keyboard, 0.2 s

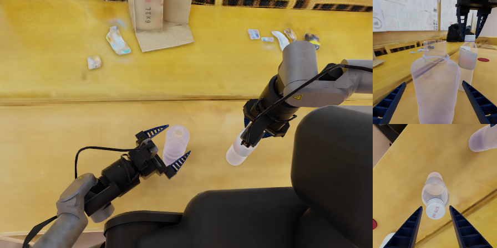R 283 729 349, 0 100 1, -80 0 60, 49. L 64 802 335, 78 0 63, 63 0 -78, 100. Camera 958, 11 89 44, 99 -12 0

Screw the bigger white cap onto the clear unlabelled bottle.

R> f1 x43 L> d1 x42
